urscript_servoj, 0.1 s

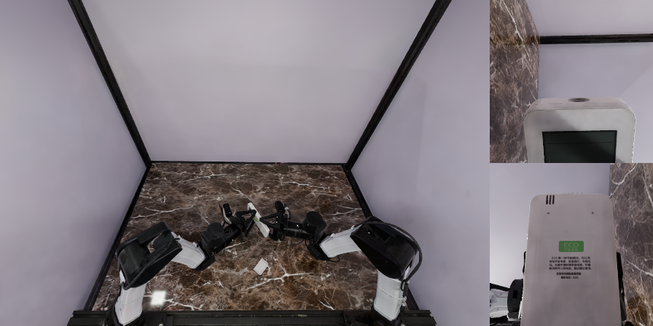R joints 42 114 42 72 -42 89, 295 -28 144, 19 98 0, 0 0 -100, 61. L joints -51 116 44 72 0 -90, 327 6 144, 64 -77 1, 0 1 100, 55. Camera -88 60 874, 69 -2 -72, -1 -100 3
servoj([0.7342, 1.9932, 0.7313, 1.2537, -0.7298, 1.5606]) # right
rq_move(92) # right
servoj([-0.8824, 2.0161, 0.7685, 1.2568, 0.0032, -1.5635]) # left
rq_move(108) # left

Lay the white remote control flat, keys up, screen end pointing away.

servoj([0.7249, 1.9870, 0.7186, 1.2597, -0.7447, 1.5605]) # right
rq_move(25) # right
rq_move(134) # left
